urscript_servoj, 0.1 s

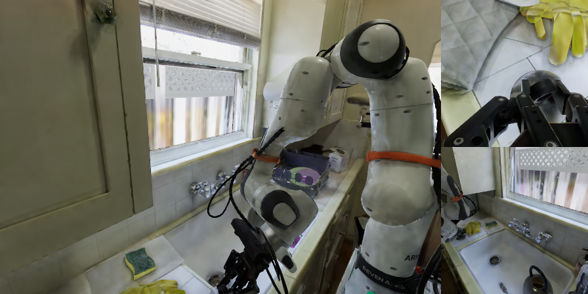R joints -12 13 44 -158 154 151 -8, 300 280 80, 34 62 -71, 89 -46 2, 32. Camera 14 626 626, 65 -71 -29, -73 -68 3
servoj([-0.2098, 0.2317, 0.7741, -2.7532, 2.6835, 2.6287, -0.1429])
rq_move(162)

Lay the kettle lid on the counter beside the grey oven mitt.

servoj([-0.1587, 0.3493, 0.7042, -2.6864, 2.7161, 2.6241, -0.2333])
rq_move(255)
